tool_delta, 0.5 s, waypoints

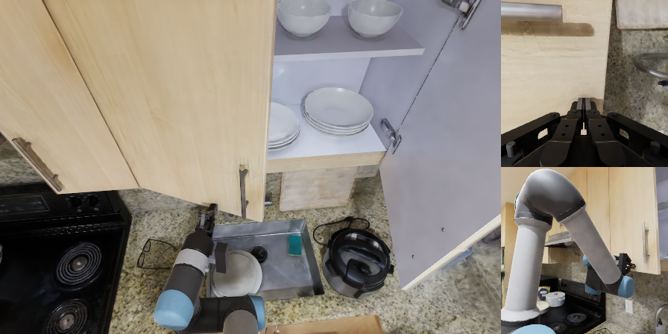R -106 659 414, 18 17 97, -3 98 -17, 1. Camera 1432, 0 75 66, 100 0 0

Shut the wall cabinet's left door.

R508494543500492498499
